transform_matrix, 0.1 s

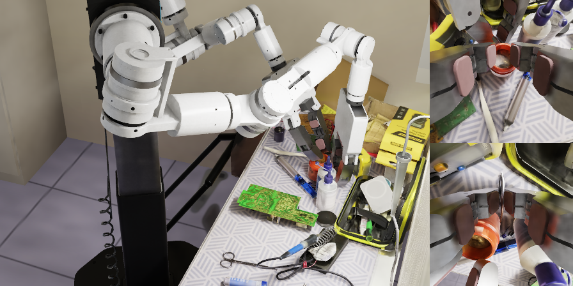R 581 -122 6, -5 2 -100, -9 -100 -1, 22. L 533 -82 81, 40 -41 -82, -72 -70 0, 35. Base. Camera 4 -1627 1310, 11 80 -60, 99 -14 0
right matrix: 0.995 -0.089 -0.045 0.581 -0.088 -0.996 0.018 -0.122 -0.047 -0.014 -0.999 0.006; gripper: 0.022
left matrix: 0.572 -0.715 0.401 0.533 -0.583 -0.699 -0.414 -0.082 0.576 0.003 -0.817 0.081; gripper: 0.035
base: 0.000 0.000 0.000

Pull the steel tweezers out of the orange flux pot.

right matrix: 0.995 -0.089 -0.045 0.581 -0.088 -0.996 0.018 -0.121 -0.047 -0.014 -0.999 0.006; gripper: 0.020
left matrix: 0.573 -0.715 0.401 0.533 -0.583 -0.699 -0.413 -0.082 0.576 0.003 -0.818 0.081; gripper: 0.034
